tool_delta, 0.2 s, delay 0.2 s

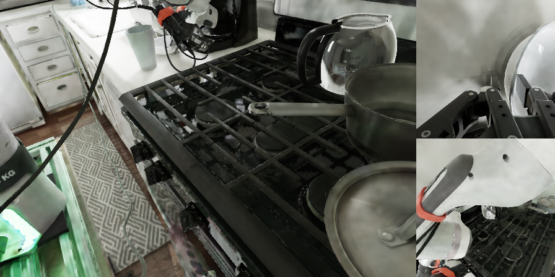R -162 338 1001, -46 76 46, -54 -65 54, 27. Camera 360, -7 61 79, 99 12 0

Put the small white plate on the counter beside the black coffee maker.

R503528435501500500525
